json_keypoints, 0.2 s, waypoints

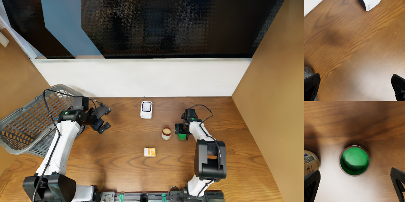R 372 -281 84, 31 -2 -95, -8 -100 0, 96. L 352 222 262, 44 -27 -86, -67 -74 -12, 97. Camera -49 -47 916, 64 -1 -77, -2 -100 0
{"right": {"points": [334.1, -277.8, 198.0, 376.5, -222.6, 84.3, 367.1, -338.5, 84.0]}, "left": {"points": [299.1, 254.4, 364.5, 313.4, 179.5, 255.0, 391.1, 265.3, 268.5]}}

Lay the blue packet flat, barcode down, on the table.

{"right": {"points": [334.1, -277.8, 197.7, 376.7, -222.2, 84.0, 367.2, -339.0, 83.8]}, "left": {"points": [311.8, 315.2, 403.3, 347.8, 237.9, 300.5, 404.9, 340.0, 310.7]}}
